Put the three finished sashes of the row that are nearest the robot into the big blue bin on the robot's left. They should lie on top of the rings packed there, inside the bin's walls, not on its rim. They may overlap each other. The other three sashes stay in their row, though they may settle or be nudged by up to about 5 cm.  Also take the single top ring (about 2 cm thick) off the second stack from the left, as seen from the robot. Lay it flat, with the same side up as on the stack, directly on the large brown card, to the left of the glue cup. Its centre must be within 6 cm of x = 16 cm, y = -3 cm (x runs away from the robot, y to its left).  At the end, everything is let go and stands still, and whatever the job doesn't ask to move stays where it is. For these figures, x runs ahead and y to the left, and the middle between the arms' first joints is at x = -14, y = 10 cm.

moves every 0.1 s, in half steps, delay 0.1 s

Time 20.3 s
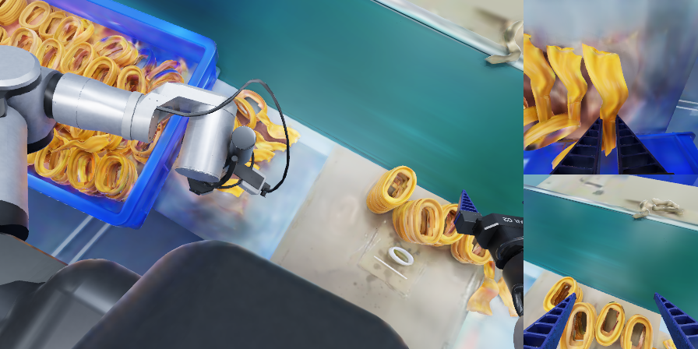C576 R600665279513560579599499484104e577635164 L471701298493600502455498411018e416615303

L500384509
L496400515
L496418515
L498456510
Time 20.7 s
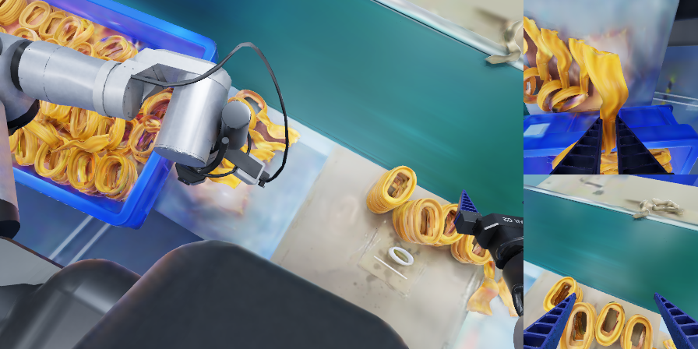C576 R600665279513560579599499484104e577635164 L470680299493600502455499411018e414605305

L502484508
L502496504
L502496504
L502496504
L502498504
L502498504
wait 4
L478498515500490500490
L455498527500482500490
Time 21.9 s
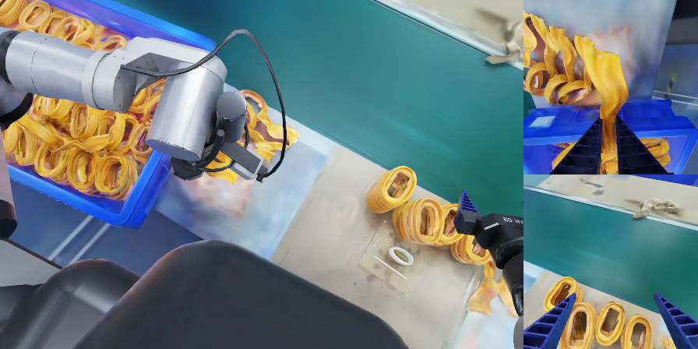C576 R600665279513560579599499484104e577635164 L470677300494600503455500411018e413602306

L440500532499478503490
L438500533498478501490
L437500536500476500490
L436500534500476500490
